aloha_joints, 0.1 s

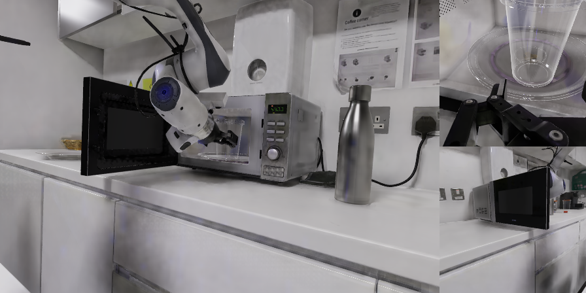R joints -9 3 10 -133 151 150 20, 651 32 102, 91 25 -32, 26 -97 0, 88. Camera -28 -469 131, 80 59 -4, 60 -80 5
[-0.164, 0.059, 0.172, -2.320, 2.643, 2.620, 0.352, 1.00]

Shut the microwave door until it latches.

[-0.181, -0.130, 0.148, -2.517, 2.576, 2.555, 0.418, 1.00]
